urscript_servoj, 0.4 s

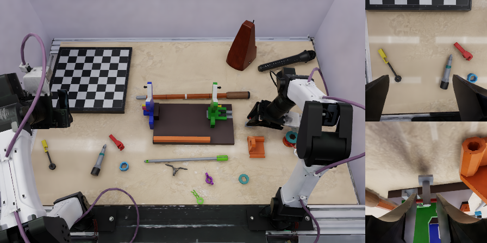R joints -4 104 68 -54 -15 98, 327 -250 46, 1 26 -96, -98 21 5, 26. L joints 20 61 69 -60 13 16, 243 362 231, 64 0 -77, 0 -100 0, 86. Camera -165 -13 957, 48 1 -88, 0 -100 -1
servoj([-0.0763, 1.8223, 1.1869, -0.9409, -0.2692, 1.7040]) # right
rq_move(178) # right
servoj([0.3446, 1.0639, 1.2119, -1.0507, 0.2251, 0.2778]) # left
rq_move(4) # left

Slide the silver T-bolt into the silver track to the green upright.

servoj([-0.0780, 1.7811, 1.2118, -0.9659, -0.2718, 1.7003]) # right
rq_move(211) # right
rq_move(1) # left
